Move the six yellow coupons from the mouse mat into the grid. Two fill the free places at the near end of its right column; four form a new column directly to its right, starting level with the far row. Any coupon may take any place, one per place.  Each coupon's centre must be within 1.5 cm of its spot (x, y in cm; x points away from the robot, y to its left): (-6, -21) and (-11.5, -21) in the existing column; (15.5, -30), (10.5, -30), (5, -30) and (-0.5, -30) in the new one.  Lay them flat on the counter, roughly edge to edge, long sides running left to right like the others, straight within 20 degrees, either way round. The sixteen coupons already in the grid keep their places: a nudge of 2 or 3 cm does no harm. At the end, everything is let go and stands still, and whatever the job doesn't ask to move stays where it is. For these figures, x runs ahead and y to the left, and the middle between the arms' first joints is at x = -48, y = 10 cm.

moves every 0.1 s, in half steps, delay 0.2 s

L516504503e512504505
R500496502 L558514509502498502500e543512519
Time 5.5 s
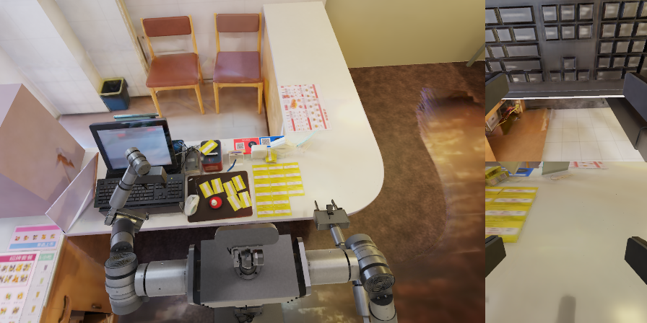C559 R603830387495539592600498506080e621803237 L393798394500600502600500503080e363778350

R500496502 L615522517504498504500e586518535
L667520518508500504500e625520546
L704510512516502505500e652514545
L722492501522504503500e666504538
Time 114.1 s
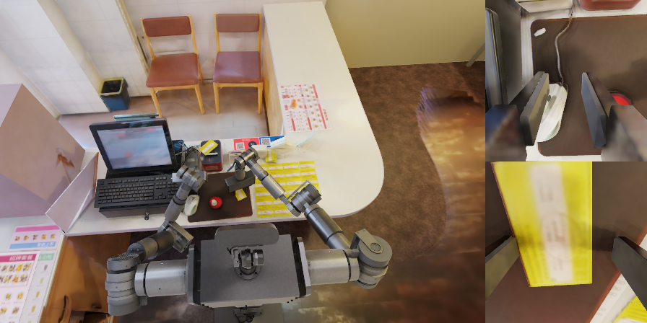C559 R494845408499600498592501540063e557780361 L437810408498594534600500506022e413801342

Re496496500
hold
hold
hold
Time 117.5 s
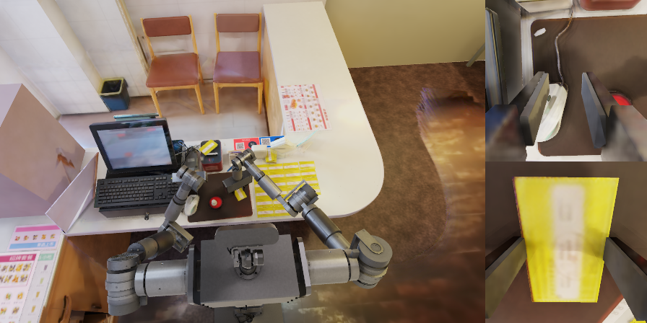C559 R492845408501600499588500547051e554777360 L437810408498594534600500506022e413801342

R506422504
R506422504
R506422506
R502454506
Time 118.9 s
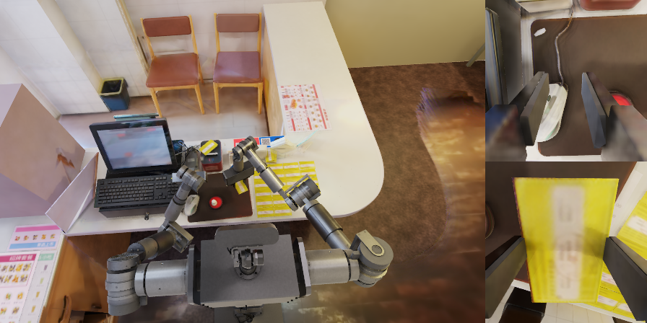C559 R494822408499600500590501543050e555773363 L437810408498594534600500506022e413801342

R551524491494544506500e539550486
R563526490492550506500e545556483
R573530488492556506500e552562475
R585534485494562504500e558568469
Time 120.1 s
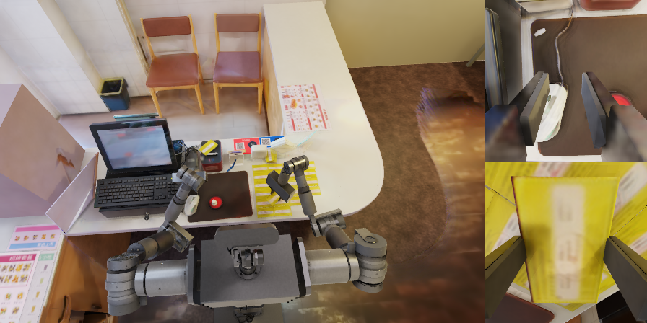C559 R548839394491600498556503417051e588808342 L437810408498594534600500506022e413801342

R595520452498552492500e551530445
R583514455498544492500e545524453
R568510462500536492500e536518460
R548508473500526494500e526512469
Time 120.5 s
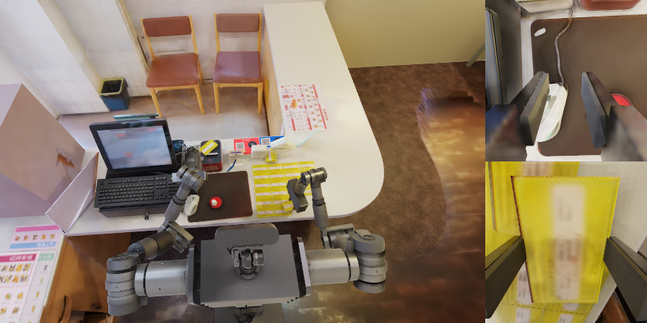C559 R568843385497600499520500402050e599815332 L437810408498594534600500506022e413801342

R529504484500514496500e515506483
R512502493e506502492
hold
hold
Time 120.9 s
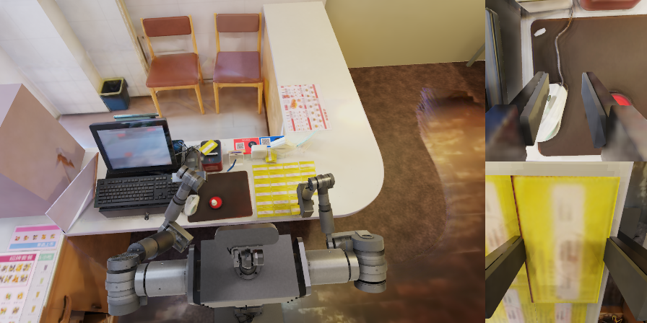C559 R575844381500600500508500400050e603817327 L437810408498594534600500506022e413801342

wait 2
R500508500
R500516502
R500510500500500500514
R500502498500500500512
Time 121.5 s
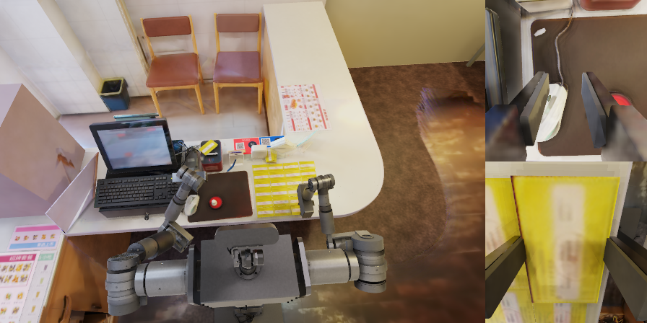C559 R575844381500600500507500400050e603817326 L437810408498594534600500506022e413801342

hold
hold
hold
hold
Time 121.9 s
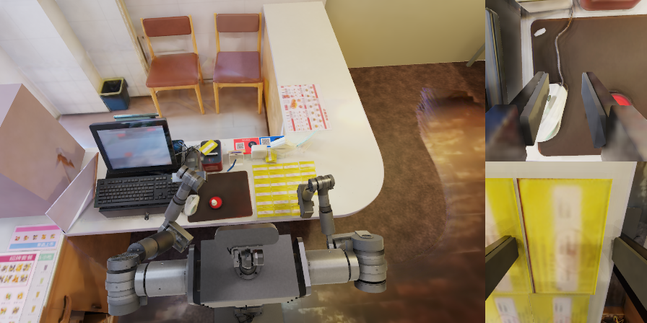C559 R575845381500600500507500400063e603817327 L437810408498594534600500506022e413801342

R500460500
R500422500
R529408510
R563410512
R577410513
R599410516502500494500e672398578
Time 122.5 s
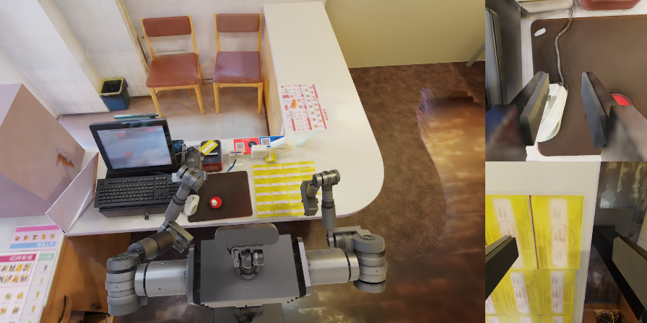C559 R578831379499600498507498400063e607812335 L437810408498594534600500506022e413801342

R565446516
R525484512
hold
hold
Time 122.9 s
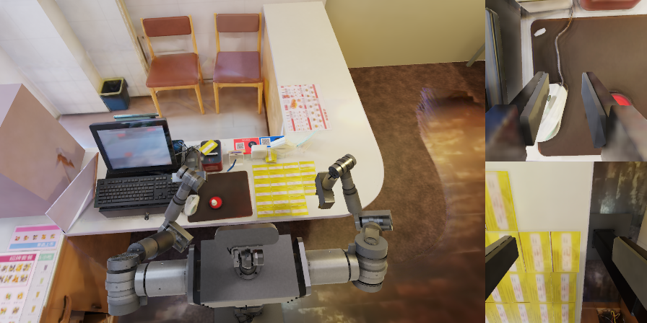C559 R593817382500600500506500400063e633798348 L437810408498594534600500506022e413801342

hold
hold
hold
hold
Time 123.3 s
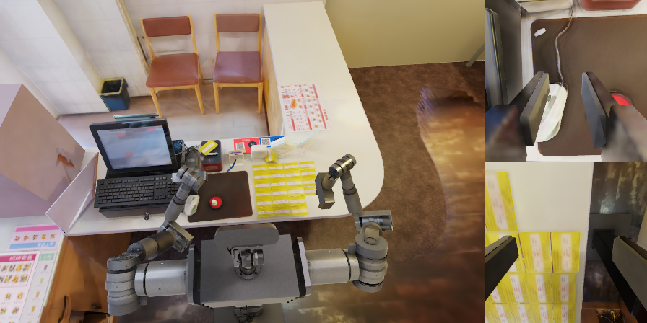C559 R593817382500600500506500400063e634798348 L437810408498594534600500506022e413801342

hold
hold
hold
hold
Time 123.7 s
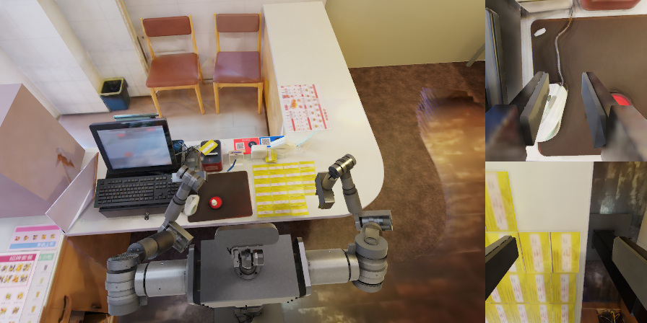C559 R593817382500600500506500400063e634798348 L437810408498594534600500506022e413801342

hold
hold
hold
hold
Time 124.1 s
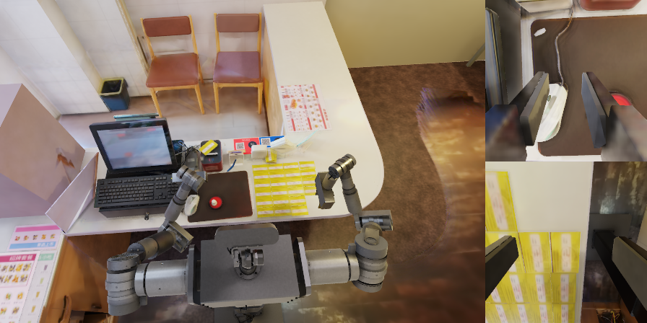C559 R593817382500600500506500400063e634798348 L437810408498594534600500506022e413801342

done
